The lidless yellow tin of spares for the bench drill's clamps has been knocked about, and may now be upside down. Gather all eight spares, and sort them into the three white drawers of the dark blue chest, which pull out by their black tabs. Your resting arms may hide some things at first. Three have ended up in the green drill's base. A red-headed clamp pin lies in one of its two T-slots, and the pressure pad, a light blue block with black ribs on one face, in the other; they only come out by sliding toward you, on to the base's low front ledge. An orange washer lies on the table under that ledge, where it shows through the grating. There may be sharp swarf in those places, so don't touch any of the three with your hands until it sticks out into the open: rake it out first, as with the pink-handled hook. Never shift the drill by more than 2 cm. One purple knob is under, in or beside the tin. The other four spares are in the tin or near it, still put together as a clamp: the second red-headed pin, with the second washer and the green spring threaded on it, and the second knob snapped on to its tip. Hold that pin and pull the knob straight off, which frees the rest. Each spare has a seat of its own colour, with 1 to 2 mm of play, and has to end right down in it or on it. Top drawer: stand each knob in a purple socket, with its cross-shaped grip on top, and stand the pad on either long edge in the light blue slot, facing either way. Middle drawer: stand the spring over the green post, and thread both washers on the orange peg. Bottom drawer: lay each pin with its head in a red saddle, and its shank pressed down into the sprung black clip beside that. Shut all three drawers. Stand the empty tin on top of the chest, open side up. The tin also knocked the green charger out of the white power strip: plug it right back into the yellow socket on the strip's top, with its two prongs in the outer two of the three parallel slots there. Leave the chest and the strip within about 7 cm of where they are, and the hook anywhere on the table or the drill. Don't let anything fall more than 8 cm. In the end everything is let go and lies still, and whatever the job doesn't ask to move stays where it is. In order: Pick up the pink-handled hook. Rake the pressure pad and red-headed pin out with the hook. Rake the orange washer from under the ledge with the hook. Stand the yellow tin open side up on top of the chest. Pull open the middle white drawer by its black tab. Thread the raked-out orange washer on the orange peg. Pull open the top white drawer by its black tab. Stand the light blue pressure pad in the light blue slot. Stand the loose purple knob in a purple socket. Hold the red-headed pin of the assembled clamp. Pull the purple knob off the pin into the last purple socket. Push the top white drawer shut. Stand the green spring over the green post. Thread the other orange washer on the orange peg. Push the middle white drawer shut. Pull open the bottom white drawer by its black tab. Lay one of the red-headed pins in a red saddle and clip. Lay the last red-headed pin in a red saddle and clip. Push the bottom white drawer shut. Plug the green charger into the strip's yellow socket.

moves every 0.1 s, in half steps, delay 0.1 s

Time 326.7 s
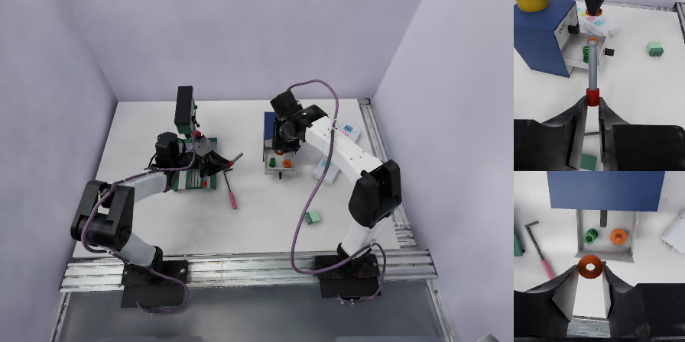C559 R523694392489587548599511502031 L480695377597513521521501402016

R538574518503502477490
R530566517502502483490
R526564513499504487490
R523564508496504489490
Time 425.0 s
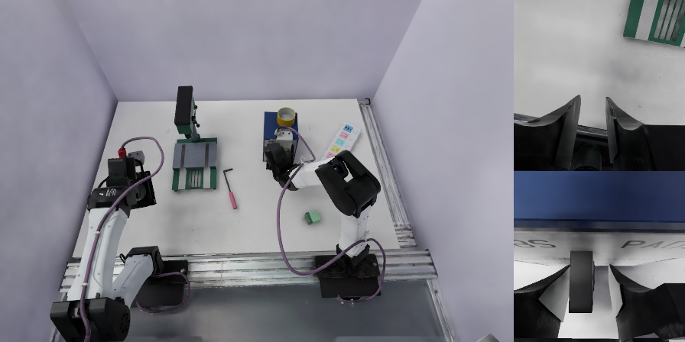C559 R524728406502552585600498499045 L417700348488582555598501520033

R502496508
R502494508
R502494508
R501494506
R501494506
R501494506
R501494506
R501494506
R501494506
R499494489 L531506498500510500500
R498494471 L561510498500520500500
R494496453 L588516496498528501500
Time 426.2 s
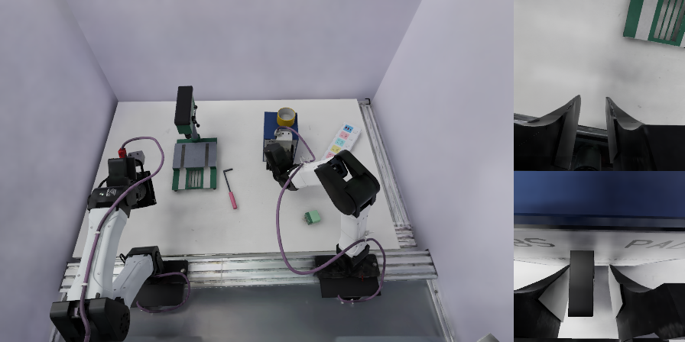C559 R524728406502552585600498499045 L420700349491582556599501515033

R495496455 L564516496498518501500
R500492440500500500500 L556520493497512502507
R502490427 L557520495498510501507
R509492414 L574522497499516503506
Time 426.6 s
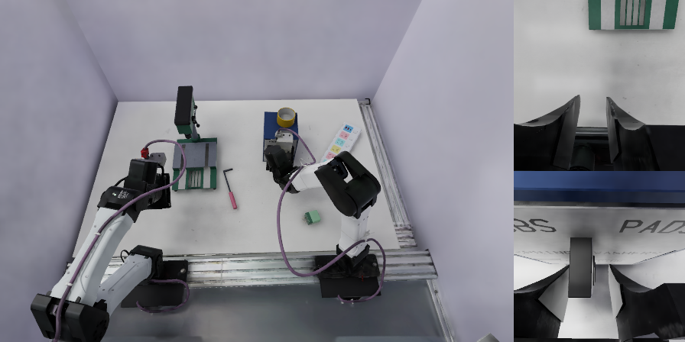C559 R524727404500549587600500499045 L432701348500582557600500500039

R523474420494498497500 L586524497498520501505
R543460430491498496500 L579524501499516503500
R560446436489496493500 L578522504501516502500
R551466441486494492500 L556516505503508501500
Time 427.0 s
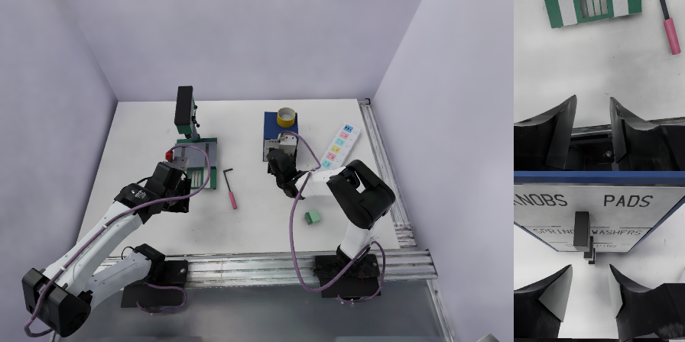C559 R525716399498545589600504501045 L446704346508584554599501484044

R555480439481492488500 L560512508504510500500
R555496432474488483500 L564510507504512500500
R560492424470484480500 L580510507504518500500
R548500431474486483500 L565506509506514499500
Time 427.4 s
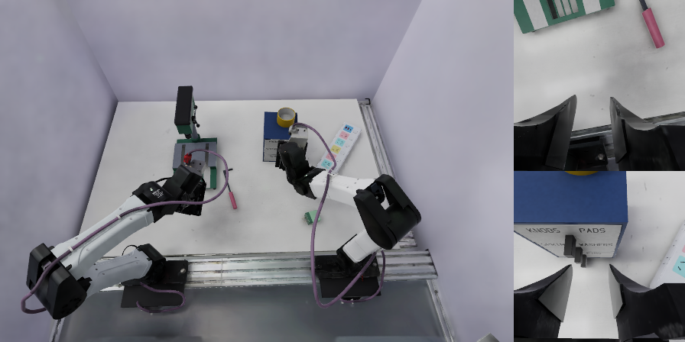C559 R532705397496544590600505502045 L456708345512586550596502473044

R546494432475484484500 L568498514508514498507
R542496432474484483500 L576490516510514494507
R550484430472482484500 L592494516509520495505
R537484440477486488500 L577494514509516495500
